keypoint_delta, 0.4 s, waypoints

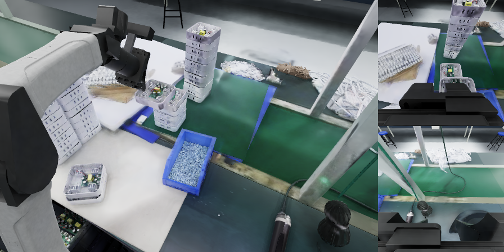R 416 356 76, 33 66 67, 89 1 -45, 74. L -135 399 519, 30 72 63, 91 -1 -42, 2. Camera 585, 1 73 68, 100 -2 0

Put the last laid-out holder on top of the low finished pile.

R500500500500501500500501500 L514503529495503500503503496
